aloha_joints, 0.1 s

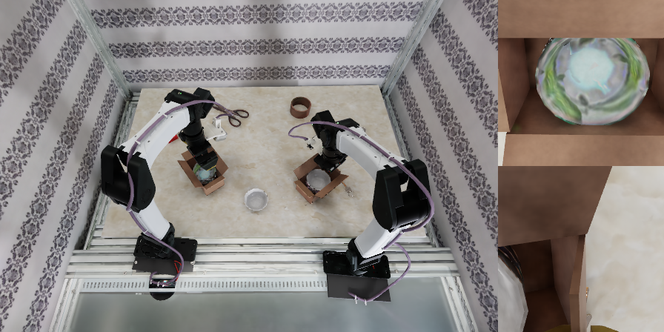R joints 21 95 70 -59 16 -21, 307 -232 100, 19 -23 -95, 64 -70 30, 5. L joints -16 95 85 -80 0 31, 277 215 160, -1 1 -100, -75 -66 0, 92. Camera -193 -7 925, 50 6 -87, 9 -100 -2
[-0.272, 1.654, 1.476, -1.400, 0.004, 0.546, 0.99, 0.375, 1.665, 1.218, -1.028, 0.285, -0.372, 0.05]

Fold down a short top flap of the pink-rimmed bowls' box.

[-0.272, 1.654, 1.476, -1.400, 0.004, 0.546, 1.00, 0.375, 1.665, 1.218, -1.028, 0.285, -0.372, 0.29]
